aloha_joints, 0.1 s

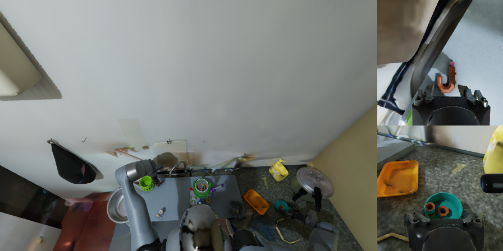R joints 93 -22 -147 34 55 23 -70, 263 -720 22, 66 34 -67, 46 -89 -1, 86. L joints 124 71 -36 -81 -98 19 31, 498 293 46, -3 -3 -100, -86 -51 4, 57. Camera -41 38 1313, 70 -3 -72, -5 -100 -1
[2.171, 1.234, -0.635, -1.419, -1.702, 0.336, 0.540, 0.55, 1.631, -0.378, -2.561, 0.596, 0.958, 0.410, -1.226, 0.83]

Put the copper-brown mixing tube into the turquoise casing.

[2.182, 1.240, -0.636, -1.405, -1.704, 0.340, 0.548, 0.29, 1.631, -0.378, -2.561, 0.596, 0.958, 0.410, -1.226, 0.69]
